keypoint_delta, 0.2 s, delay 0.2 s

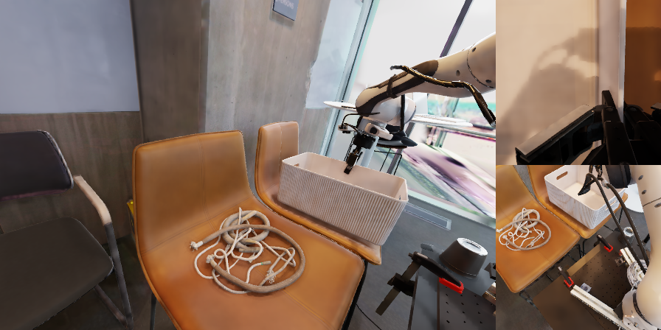R 468 325 767, -20 98 -6, 61 18 77, 5. Camera 407, 5 41 91, 99 -12 0

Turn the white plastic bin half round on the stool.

R500499500503501504498500497
